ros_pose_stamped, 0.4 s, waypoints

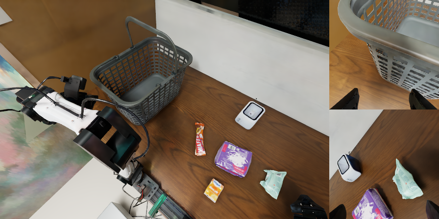R 244 -243 210, 86 1 -51, -35 -71 -61, 75. L 89 552 263, 79 31 -53, 36 -93 0, 49. Camera -30 69 755, 44 36 -83, 63 -78 0
right_pose: {position: {x: 0.2444, y: -0.2432, z: 0.2102}, orientation: {x: -0.803, y: 0.329, z: -0.458, w: 0.193}}
right_gripper: {position: 0.0746}
left_pose: {position: {x: 0.0885, y: 0.5521, z: 0.2632}, orientation: {x: -0.859, y: -0.160, z: -0.477, w: 0.089}}
left_gripper: {position: 0.0494}

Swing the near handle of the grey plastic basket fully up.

right_pose: {position: {x: 0.2446, y: -0.2433, z: 0.2100}, orientation: {x: -0.803, y: 0.329, z: -0.459, w: 0.192}}
right_gripper: {position: 0.0748}
left_pose: {position: {x: 0.0942, y: 0.5455, z: 0.2671}, orientation: {x: -0.854, y: -0.157, z: -0.489, w: 0.085}}
left_gripper: {position: 0.0503}
